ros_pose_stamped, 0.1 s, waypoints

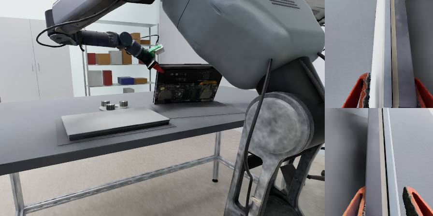R 333 -377 202, 44 73 -52, 89 -27 38, 31. L 420 -63 197, 3 -83 -56, -89 23 -39, 31. Camera -509 451 254, 85 -48 -23, -49 -87 0
right_pose: {position: {x: 0.3328, y: -0.3769, z: 0.2024}, orientation: {x: -0.643, y: -0.588, z: -0.471, w: 0.137}}
right_gripper: {position: 0.0314}
left_pose: {position: {x: 0.4197, y: -0.0627, z: 0.1967}, orientation: {x: 0.470, y: -0.747, z: 0.407, w: 0.235}}
left_gripper: {position: 0.0308}

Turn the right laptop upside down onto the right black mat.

right_pose: {position: {x: 0.3380, y: -0.3874, z: 0.2042}, orientation: {x: -0.645, y: -0.586, z: -0.474, w: 0.127}}
right_gripper: {position: 0.0303}
left_pose: {position: {x: 0.4316, y: -0.0589, z: 0.2042}, orientation: {x: 0.471, y: -0.746, z: 0.413, w: 0.227}}
left_gripper: {position: 0.0299}
